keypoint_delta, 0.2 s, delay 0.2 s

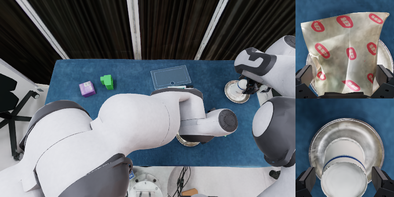R 493 778 383, 0 100 0, 0 0 -100, 74. L 220 815 161, -7 99 11, 48 13 -87, 85. Camera 861, 0 93 37, 100 0 0

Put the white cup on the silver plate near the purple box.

R500500500500500486500500514 L499506500
